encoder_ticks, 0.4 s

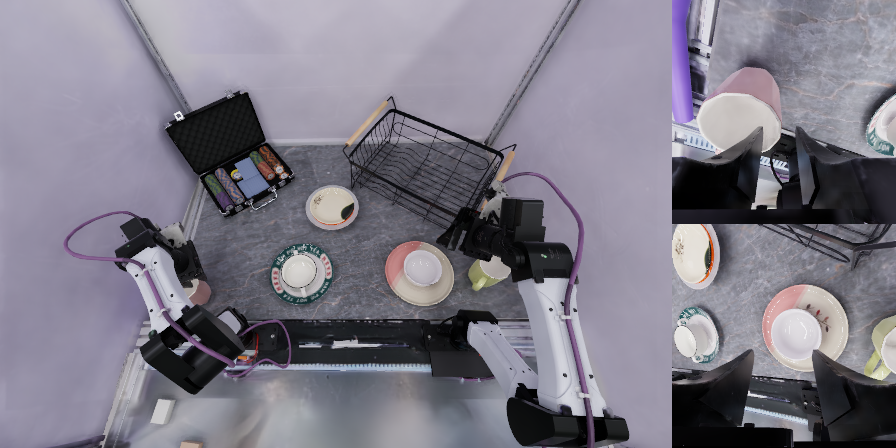R joints -2 47 56 -60 -14 18, 198 -255 212, 63 23 -74, -11 -92 -38, 64. L joints 43 62 51 -65 5 15, 132 421 120, 23 10 -97, 44 -90 2, 33. Camera -110 15 851, 49 3 -87, 1 -100 -3
2024,2578,2689,1370,1884,2256,64,2536,2759,2628,1312,2100,2224,33

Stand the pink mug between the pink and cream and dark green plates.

2024,2578,2689,1370,1884,2256,65,2536,2763,2573,1375,2101,2229,33
